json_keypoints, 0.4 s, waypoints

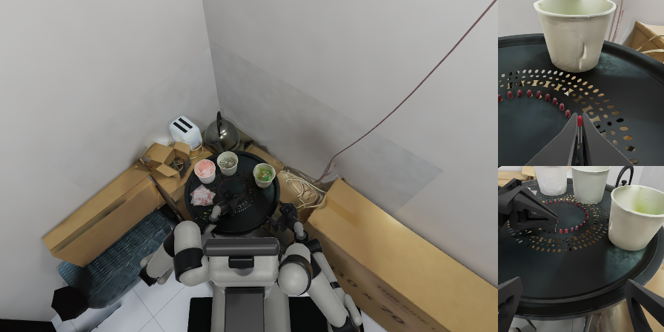R 309 -122 89, 67 66 -34, 70 -71 1, 89. L 401 41 38, 63 -73 -27, -76 -65 1, 4. Camera -172 -37 1305, 51 3 -86, 1 -100 -2
{"right": {"points": [228.3, -201.0, 130.0, 270.8, -83.4, 88.4, 347.1, -160.9, 89.7]}, "left": {"points": [325.6, 128.2, 70.8, 391.5, 32.7, 38.0, 409.8, 48.5, 37.7]}}

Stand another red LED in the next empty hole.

{"right": {"points": [228.7, -202.5, 128.8, 271.0, -84.7, 86.8, 347.9, -163.3, 87.9]}, "left": {"points": [326.2, 131.9, 64.3, 392.3, 36.6, 31.6, 409.2, 51.0, 31.4]}}
